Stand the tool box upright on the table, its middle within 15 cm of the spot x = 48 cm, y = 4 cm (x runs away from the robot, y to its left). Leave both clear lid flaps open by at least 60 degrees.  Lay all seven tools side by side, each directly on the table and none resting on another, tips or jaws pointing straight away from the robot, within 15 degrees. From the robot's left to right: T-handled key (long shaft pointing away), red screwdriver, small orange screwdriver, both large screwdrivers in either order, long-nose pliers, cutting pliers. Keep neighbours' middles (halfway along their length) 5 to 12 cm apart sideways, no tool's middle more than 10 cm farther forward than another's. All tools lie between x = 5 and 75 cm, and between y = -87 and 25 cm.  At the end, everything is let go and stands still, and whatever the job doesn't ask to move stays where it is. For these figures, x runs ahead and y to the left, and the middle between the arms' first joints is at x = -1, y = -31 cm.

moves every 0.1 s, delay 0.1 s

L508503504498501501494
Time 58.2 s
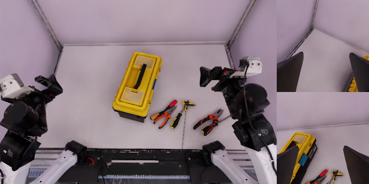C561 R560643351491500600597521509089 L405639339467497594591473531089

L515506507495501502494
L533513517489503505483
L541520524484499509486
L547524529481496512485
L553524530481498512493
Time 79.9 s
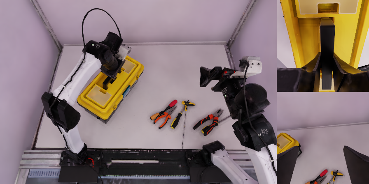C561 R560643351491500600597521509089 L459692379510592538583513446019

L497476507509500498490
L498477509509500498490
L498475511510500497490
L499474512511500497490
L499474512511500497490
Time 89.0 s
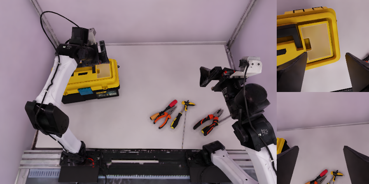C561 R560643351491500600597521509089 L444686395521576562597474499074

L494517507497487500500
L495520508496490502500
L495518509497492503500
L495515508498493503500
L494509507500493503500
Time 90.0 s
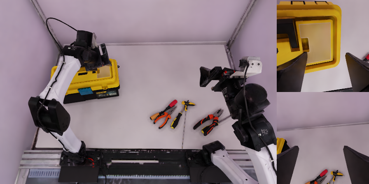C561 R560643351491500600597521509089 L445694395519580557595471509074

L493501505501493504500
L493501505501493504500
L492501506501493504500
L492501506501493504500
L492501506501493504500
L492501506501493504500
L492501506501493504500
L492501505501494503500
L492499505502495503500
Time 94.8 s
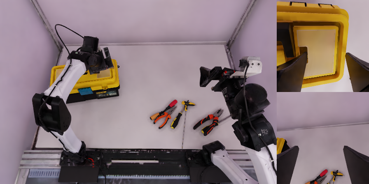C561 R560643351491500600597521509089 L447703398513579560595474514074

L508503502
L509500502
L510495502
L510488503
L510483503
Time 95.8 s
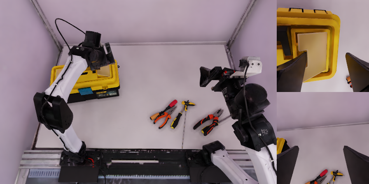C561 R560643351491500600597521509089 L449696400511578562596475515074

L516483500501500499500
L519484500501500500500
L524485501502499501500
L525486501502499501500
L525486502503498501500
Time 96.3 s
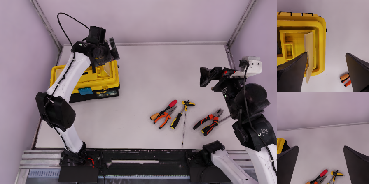C561 R560643351491500600597521509089 L456689401512575565595473513074

L524485503503497501500
L518479503505496502500
L513474502506495502500
L490474497506495506500
L470475494505495509500
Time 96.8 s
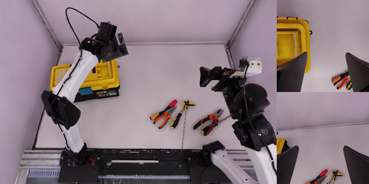C561 R560643351491500600597521509089 L466681403511570570595472512074

L444487489501496514500
L426490484499498517500
L413493480498499520500
L410499477495500522500
L416506477493503523500
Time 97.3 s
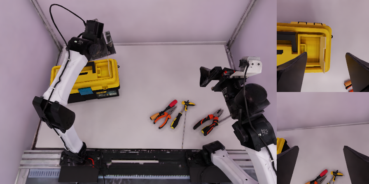C561 R560643351491500600597521509089 L446677401498569572597485517074

L420511478492504523500
L420513477491504523500
L420511477492504522500
L423506479493505522500
L425505481494505521500
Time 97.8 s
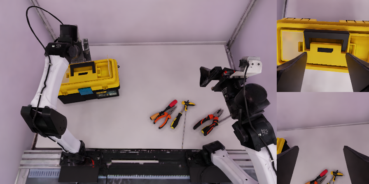C561 R560643351491500600597521509089 L415681394480573565598510519074

L442507488494505517500
L458511492495505512500
L476516497494504507500
L487521498494504504500
L491523500494502502500
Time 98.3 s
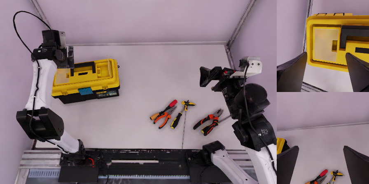C561 R560643351491500600597521509089 L395685390470574560595526515074

L491528500493501501500
L492527500493500500500
L493525501494500500500
L495518501496501500500
L496512501
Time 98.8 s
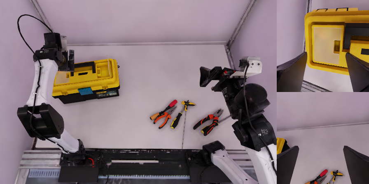C561 R560643351491500600597521509089 L394691390469578555595528514074

L497509500
L498508500
L498508500
L498508500
L498508500
L498508499
L498508499
L498508499
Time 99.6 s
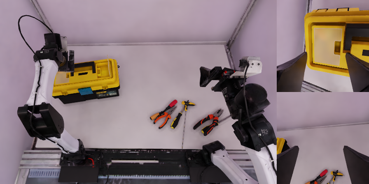C561 R560643351491500600597521509089 L393692390469578555595528514074

L498506500
L499506500
L499506500
L499506500
L499506500
L499506500
L500506500
L501504500
L501503501
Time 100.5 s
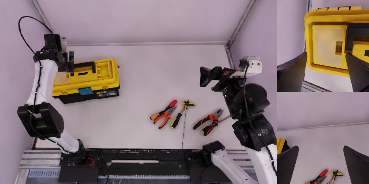C561 R560643351491500600597521509089 L392693390469578554595529514074

L501502501
L501502501
L501502501
L501502501
L501502500
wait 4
L499502500
L497504500
L494507500
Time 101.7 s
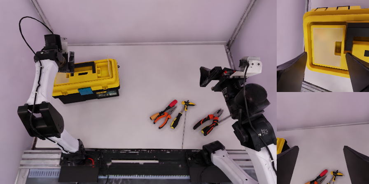C561 R560643351491500600597521509089 L393694390470578554595528513074

L491509500
L491510501
L491509502
L494508503
L496508503
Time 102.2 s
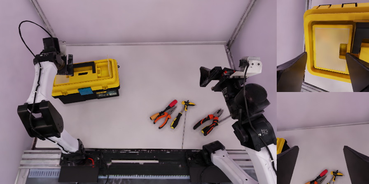C561 R560643351491500600597521509089 L389698389469579553595528513074

L496508502
L497509502
L496508501
L497508501
L497505500
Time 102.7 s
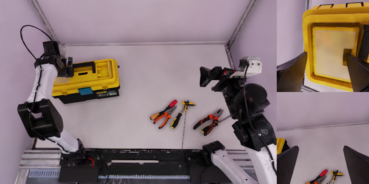C561 R560643351491500600597521509089 L387703390469578554595529513074

L497503497
L496501495
L496499494
L497495494
L498491494
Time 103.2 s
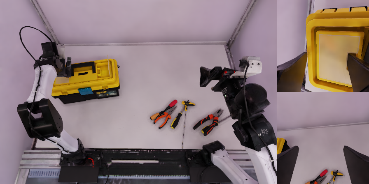C561 R560643351491500600597521509089 L385703391468577555595529513074

L497486494
L497481495
L496476496
L495474497
L493474497500500500500
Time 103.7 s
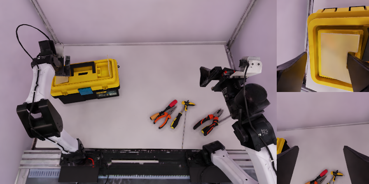C561 R560643351491500600597521509089 L385700390471578555595527512074

L493474497
L490474497501501501500
L487474496
L482475495502501501500
L478474494503501501500
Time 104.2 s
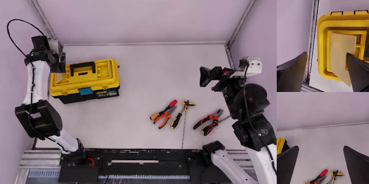C561 R560643351491500600597521509089 L381694390471577557595527513074

L475474494504502501500
L473474493504502502500
L479467494506503502500
L486460497509505502500
L497455499510506502500
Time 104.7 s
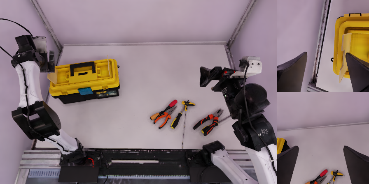C561 R560643351491500600597521509089 L371688388469574559595527515074

L504453500511506502500
L508460499509505502500
L508467497507503501500
L507474495505502501500
L506478495504501501500
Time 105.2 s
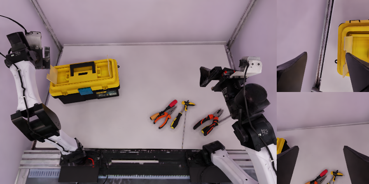C561 R560643351491500600597521509089 L370681390471570566595527513074

L505479496504501501500
L505479496504501501500
L505479496504501501500
L505479496504501501500
L505479496504501501500
L505479496504501501500
L505480496504501501500
L503484497503501501500
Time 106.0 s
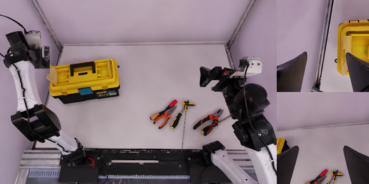C561 R560643351491500600597521509089 L370677389471568567595528513074

L502493498
hold
L501504500
L500504500
L500504501
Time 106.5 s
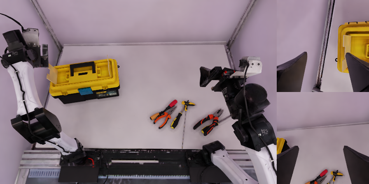C561 R560643351491500600597521509089 L371674388471566569595528513074

L500504501
L500503501
L500503501
L500503501
L500503501
L500503501
L500503502
L500503502
R503509499496502499500 L502501494
R506517497492504499500 L503500487
R514539494481510497490 L510499470498499498500
R522559490471514496490 L517500454496499496500
R528576486462518495485 L526508439491497492505
R532586484457521494492 L532517433487496488505
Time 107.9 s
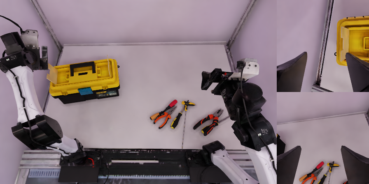C561 R563652350498515599598520499079 L374670380471566570595528513075

R535591481454523493486 L537526432483496484507
R537592478453524493491 L541534432480495481500
R537592475453525493486 L542537431478494479506
R537593473453524492492 L544537430477493478500
R535594471452523492486 L543538431477493479506
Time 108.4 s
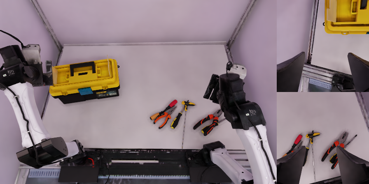C561 R575685346525566571594502465057 L387672354479578559598515514085

R535591470453523492491 L542540433478492480500
R533584470456522492487 L537552440480491483500
R531578471459521492492 L532561446481490486500
R525565475469516492492 L526567457484490489500
R520553480477513493500 L520567465486490492500
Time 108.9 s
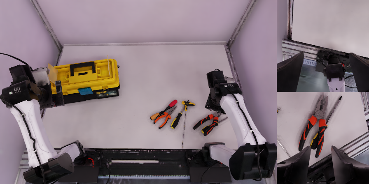C561 R584716339540589520583473451041 L399685334488589544598503520088

R514533487490508494500 L512554477489491495500
R510519494496505495500 L505542487492492498500
R508509495499502495500 L500525497496493500500
R507504494498502495500 L497517501497495500500
R507503492497502495500 L497512502497496500500
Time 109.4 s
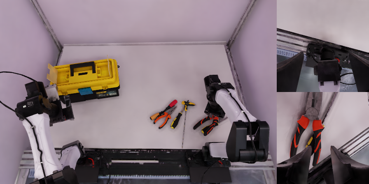C561 R587728338543590507579466449039 L405699325491593536597499526088

R506502490496502496500 L497511501496497500500
R506502489496502496500 L497512500495497500500
R506501488495502496500 L497512499495497500500
R506502488495502496500 L497512499495498500500
R506501488495501496500 L498512499495498500500
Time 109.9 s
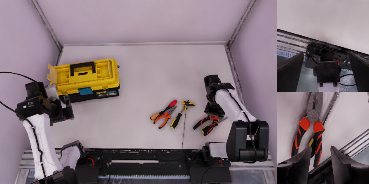C561 R587728338543590507579466448039 L405699326491592537596499527088

R506501488495501496500 L498512499495498500500
R506501488495501496500 L498512499495498500500
R506501488495501496500 L498512499495498500500
R506501488495501496500 L498512499495498500500
R505501488496501496500 L498511500496498500500
R504501490496501497500 L498507500497498500500
R503500492497501498500 L498503500
R502499494
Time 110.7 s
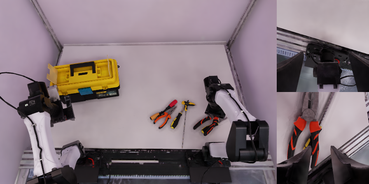C561 R588729337546589505578463449039 L404702325490594533596500529088

R501499495
R501499495
R500500495
R500500495
R500500495
R501500495
R501500495
R501500495
R500500495
R500500496
R500499496
R500499497
R498503497
R495506498
R492512499
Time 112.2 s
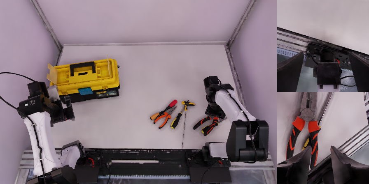C561 R588729336546588504577462448039 L404702325490594533596500529088

R489517500498500501500
R491518502
R495517503
R499516503
R500515503503500501500
